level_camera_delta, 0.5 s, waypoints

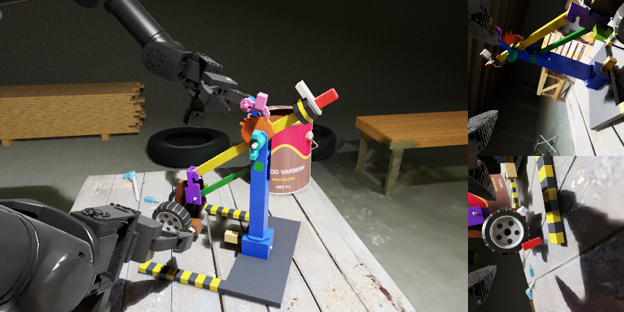R -131 383 539, 15 47 87, -94 -20 28, 90. L 30 225 705, 50 22 -84, 78 30 55, 91. Camera 467, 0 41 91, 100 0 0

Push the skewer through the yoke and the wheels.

R500500500500500500501 L500484609448418545499
